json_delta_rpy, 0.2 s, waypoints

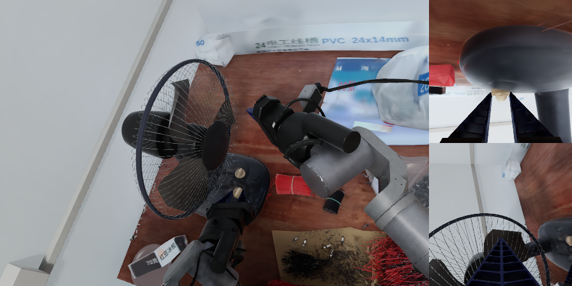R 549 135 312, 52 78 -34, -20 -28 -94, 0. L 422 211 67, 74 19 -64, -25 97 0, 30. Camera 174 -180 984, 35 46 -82, 31 -88 -36

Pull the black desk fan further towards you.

{"right": {"position": {"x": -0.5, "y": -1.4, "z": 5.2}, "rotation": {"roll": 0.1, "pitch": -0.1, "yaw": 0.1}}, "left": {"position": {"x": -0.5, "y": -1.8, "z": 0.9}, "rotation": {"roll": -0.3, "pitch": -0.5, "yaw": -1.2}, "grip": 0.23}}
